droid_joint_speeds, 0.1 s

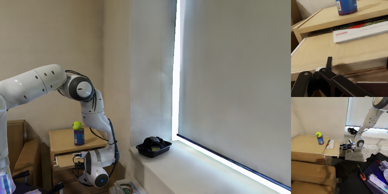R joints -23 67 2 -110 102 101 14, 550 62 -39, 56 82 -13, 79 -57 -22, 90. Camera -381 -818 529, 89 44 -12, 44 -90 1

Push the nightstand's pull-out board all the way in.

[0.16, 0.07, 0.15, 0.20, 0.18, 0.18, 0.07, 0.00]
